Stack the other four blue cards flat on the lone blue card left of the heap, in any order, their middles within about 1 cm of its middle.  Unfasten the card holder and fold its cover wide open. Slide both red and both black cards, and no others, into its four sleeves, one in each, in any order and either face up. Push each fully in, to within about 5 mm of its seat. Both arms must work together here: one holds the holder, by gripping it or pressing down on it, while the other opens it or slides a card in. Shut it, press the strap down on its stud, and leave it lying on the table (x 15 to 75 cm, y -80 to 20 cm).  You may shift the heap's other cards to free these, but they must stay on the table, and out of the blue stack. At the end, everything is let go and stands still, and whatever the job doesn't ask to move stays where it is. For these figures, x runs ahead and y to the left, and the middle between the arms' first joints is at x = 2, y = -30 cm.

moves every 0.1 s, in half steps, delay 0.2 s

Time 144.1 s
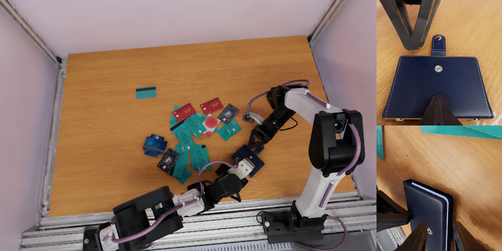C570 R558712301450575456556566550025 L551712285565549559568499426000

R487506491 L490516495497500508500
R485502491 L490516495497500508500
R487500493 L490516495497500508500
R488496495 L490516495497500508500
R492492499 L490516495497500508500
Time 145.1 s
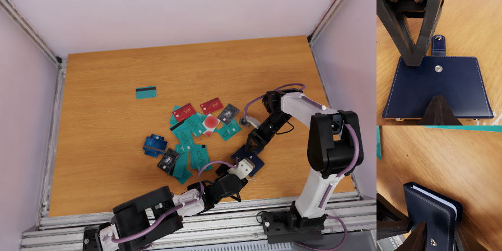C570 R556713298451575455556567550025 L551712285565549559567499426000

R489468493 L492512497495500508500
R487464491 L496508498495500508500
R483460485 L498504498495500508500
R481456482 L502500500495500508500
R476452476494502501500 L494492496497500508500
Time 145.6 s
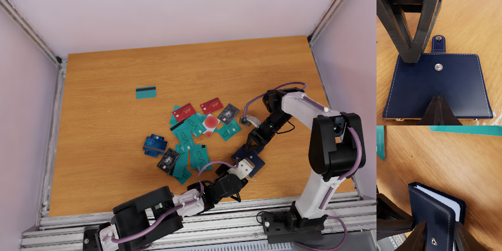C570 R555711299451576457556565551025 L551712285565549559568499426000

R472452472492502503500 L489486489497500508500
R467454465490502503500 L470480471497500506500
R465456463490502503500 L452474456
R467464463490504503500 L439470443
R475472470492506501500 L452438448505498486500
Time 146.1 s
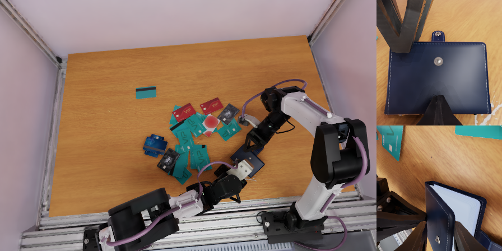C570 R551705296451576457555565553025 L544716280560557556566503425000

R480480472492506499500 L462432457506496482500
R478484474494506497506 L465432459506496478500
R476484474494504497506 L465432461508494477500
R474486476 L469430463508494477500
R466486473498504500512 L469432461508494475500
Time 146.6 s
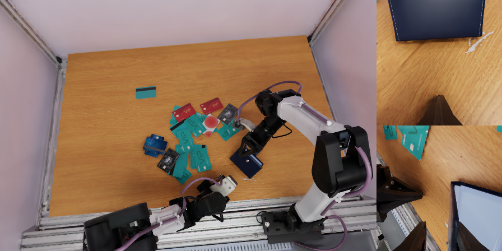C570 R546701290451575455555567551030 L530716268558561553564505424000

R457486464498506500512 L471432461508492473500
R466488475500506500508 L490432479508492473500
R460494474500506500509 L512430497507492470500
R456504474500508500508 L531430515507492470500
R453518468500508500505 L535430517507492470500
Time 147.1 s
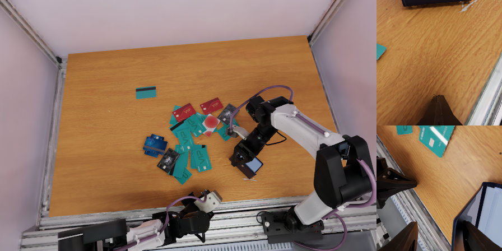C570 R540699284452574454554567551043 L519716258557563553564507423000

R449524467500506500500 L535430517509492471500
R455528482502508502500 L535430517509492471500
R462532495504508502500 L537432517509494471500
R472528502504508502500 L539432515509494471500
R475526506504508502500 L539438513506496472500
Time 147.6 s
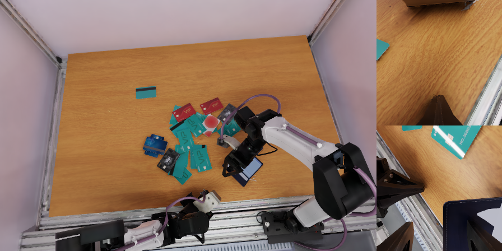C570 R533704275452574453555567550049 L519715259556562554565506425000

R479522508504506502500 L535448509506498474500
R483522507502506502500 L534460507504500478500
R486522505 L526472504503500484500
R490520505 L518482502501502490500
R490520503 L510492501
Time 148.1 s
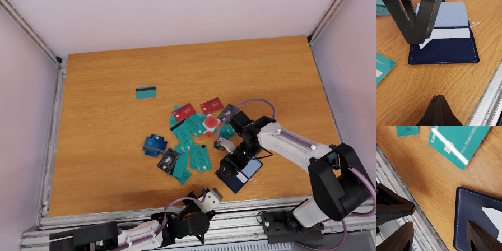C570 R530707275451575455555567550049 L522709260561555557567502426000

R490524503
R492526501 L498506498
R494524501 L498508498
R494520503 L498508498
R496516504 L496508498
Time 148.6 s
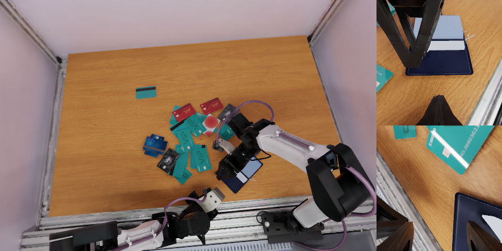C570 R529709274450575456555566551049 L524707260563552557567500426000

R496514502 L496508498
R496514502 L496508498
R496514502 L496506500
R498512502 L496506500
R498506502 L496506500
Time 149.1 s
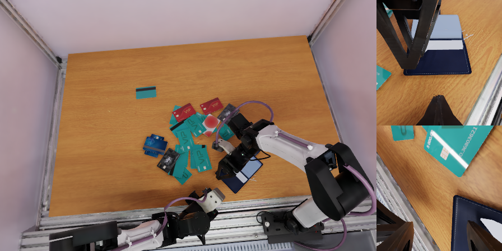C570 R529710275450575456555567550049 L524707260564552556567499425000

L496506500
L496506500
L496506500
L496506500
L496506500
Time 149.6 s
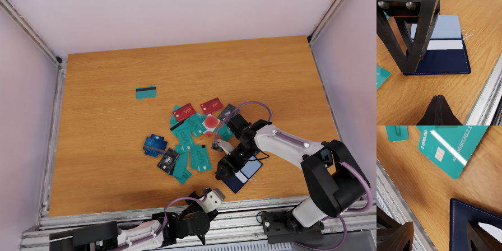C570 R529711275450574456556567549049 L524707260564553556567499425000

L496504500
L496504500
L496504500
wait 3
R500488500
R500476500
R501458510
R500442520
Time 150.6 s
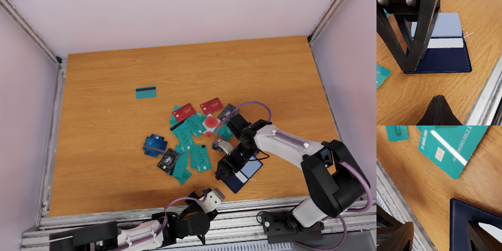C570 R529711274450574455556567548049 L524707260563553556567500425000

R500444552510496495510
R504454573515492489510
R511470583519490484506
R520494590520488476510 L511500511502498498500
R527508587519486469510 L520502520504498496500
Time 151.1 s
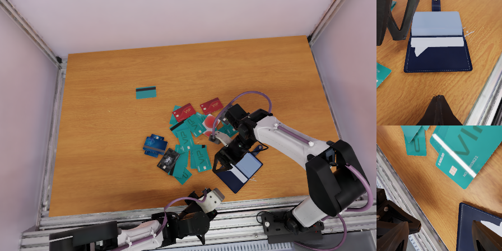C570 R526703282450576458555565552059 L524708260563553556567500425000

R527508587521486470506 L532502527504500494500
R503504579523486470509 L545488534507500491500
R482504567525486468509 L559472539507502485500
R473502552523486470507 L561466533508504481500
R456504518523486470510 L560472531508504483500
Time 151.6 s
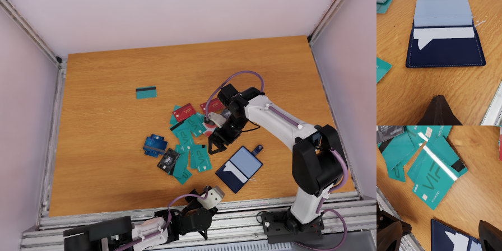C570 R524702301462586466559551562077 L525713264560555558568503427000

R451506490521490470510 L556476529507504485500
R446504477523494470506 L558476531507504485500
R440502475524496472507 L548472524507504485500
R437502481526498472507 L539470515507504487500
R439504485528498474500 L530470507505504488500
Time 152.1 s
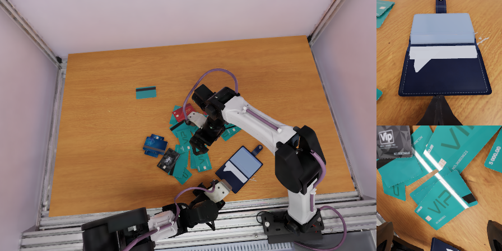C570 R510702297476593472556537574089 L531713269562552559568502427000

R437506485530500475500 L528470506505504488500
R441506483530500475500 L526472504503504488500
R449504488530500476500 L526472504503504488500
R464502497526502480500 L522476504503504490500
R479510506526504482500 L514484503503502494500
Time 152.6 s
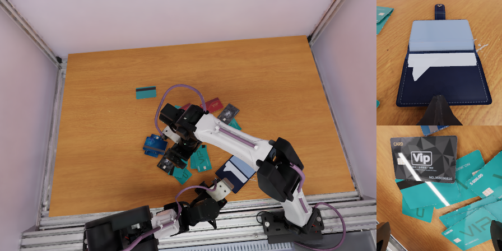C570 R493703289487598483554521581093 L533712269564549559567501426000

R489516513524504482500 L506492503
R491520515523504484500
R489518513521502486500
R491514513519502488500
R490508517519502492500
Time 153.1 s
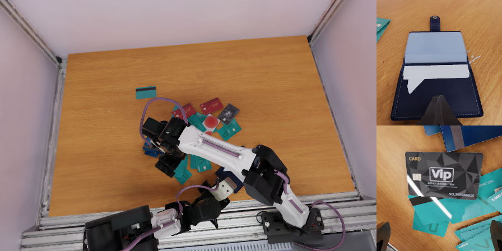C570 R488706286495599490554512583093 L535709270566547559566500425000

R492506519519502492500
R494506518519500492500
R490506517519500492500
R494504518517500493500
R498500520517502493500
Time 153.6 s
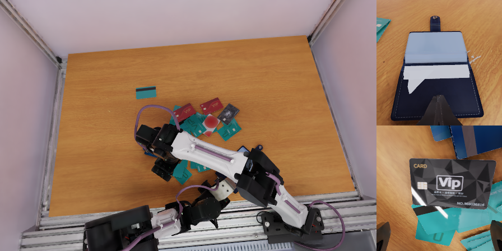C570 R486708284497600493554507584093 L535709270566547559566500425000

R504498522514502495500
R506496525514502495500
R504496524512502495500
R504496524512502495500
R504496520510502497500
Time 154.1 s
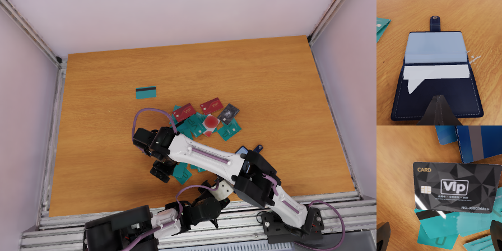C570 R485709284498600495553505585093 L535709270566547559566500425000

R507498515508502497500
R507500509
R504500504
hold
hold
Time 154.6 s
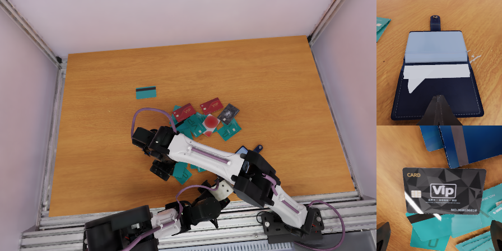C570 R485709287500600501554499584093 L535710270566547559566501425000

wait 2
R504516500498502500500 L498500500500496500500
R506530501498506500500 L498502500500492500500
R506532501 L498504500500492498500
R502528498 L498506502500492498500
R494516499 L498512498
R494512499 L500516496
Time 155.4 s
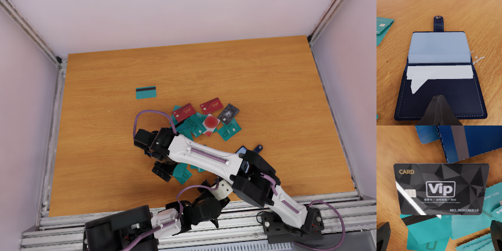C570 R487711286502600500555499584093 L534709270564547561568501427000

R496510500 L501520494
R498510500 L501520492
R498510498 L501518492
R498510498 L501520492
R498508498 L501520492
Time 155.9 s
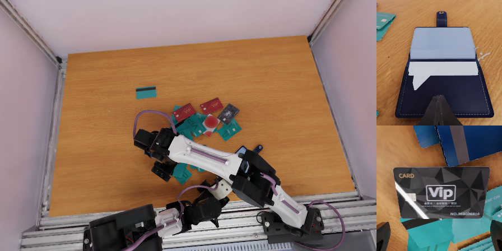C570 R486712286501600501555499583093 L534712271563548561569502428000

R500506498 L499520490
R498504498 L499516490
L499514490
L497516490
L493518489
